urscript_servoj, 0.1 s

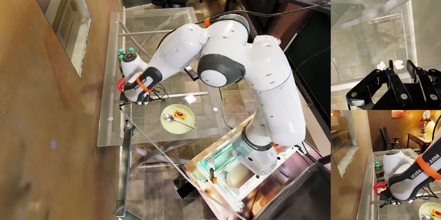R joints 45 37 -15 -110 14 146 62, 536 315 12, 0 0 -100, 64 77 0, 34. Camera -49 527 898, 44 -29 -85, -56 -83 0
servoj([0.7799, 0.6538, -0.2535, -1.9232, 0.2381, 2.5547, 1.0836])
rq_move(155)

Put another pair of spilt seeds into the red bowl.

servoj([0.7778, 0.6609, -0.2529, -1.9186, 0.2376, 2.5509, 1.0811])
rq_move(156)
